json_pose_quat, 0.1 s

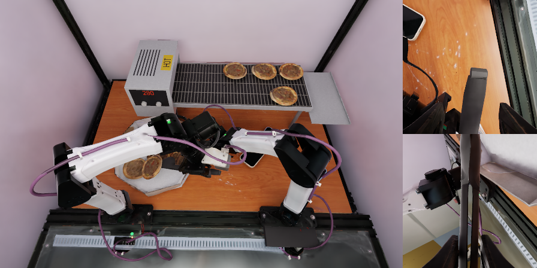R 136 86 134, -50 78 -39, -6 -48 -88, 17. L 111 -9 216, -8 -42 -91, -98 20 -1, 46. Camera -147 1 851, 52 2 -85, 2 -100 -2
{"right": {"position": [0.136, 0.086, 0.134], "rotation": [0.501, -0.826, -0.106, 0.236], "gripper": 0.017}, "left": {"position": [0.111, -0.009, 0.216], "rotation": [0.165, 0.617, -0.756, 0.141], "gripper": 0.046}}

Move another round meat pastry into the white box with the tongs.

{"right": {"position": [0.122, 0.081, 0.133], "rotation": [0.503, -0.814, -0.103, 0.272], "gripper": 0.012}, "left": {"position": [0.106, -0.017, 0.214], "rotation": [0.178, 0.614, -0.753, 0.153], "gripper": 0.040}}
